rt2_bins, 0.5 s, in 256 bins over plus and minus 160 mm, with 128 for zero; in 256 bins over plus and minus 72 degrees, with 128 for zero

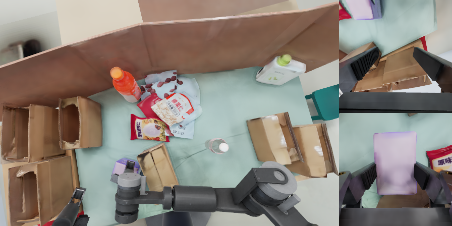R 418 131 103, 15 22 -96, 83 -56 1, 59. L 387 273 237, 14 21 -97, -83 56 0, 73. Camera 526 -94 868, 11 -4 -99, -27 -96 0

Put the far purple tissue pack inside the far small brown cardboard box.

0 128 128 127 127 129 128 1 128 128 128 128 128 128 0
